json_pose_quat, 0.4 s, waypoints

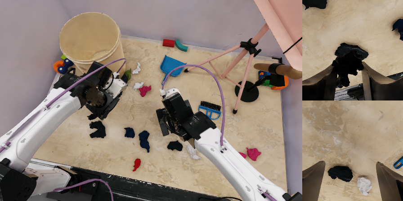R 294 -61 93, 37 14 -92, 48 -88 6, 82. L 282 239 114, 12 -6 -99, -49 -87 -1, 37. Camera 147 10 755, 32 6 -94, 19 -98 0
{"right": {"position": [0.294, -0.061, 0.093], "rotation": [0.023, -0.947, -0.247, -0.202], "gripper": 0.082}, "left": {"position": [0.282, 0.239, 0.114], "rotation": [0.012, 0.964, -0.255, 0.067], "gripper": 0.037}}

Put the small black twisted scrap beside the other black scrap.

{"right": {"position": [0.408, 0.058, 0.076], "rotation": [0.054, -0.911, -0.175, -0.370], "gripper": 0.083}, "left": {"position": [0.205, 0.333, 0.096], "rotation": [0.023, 0.963, -0.260, 0.070], "gripper": 0.033}}
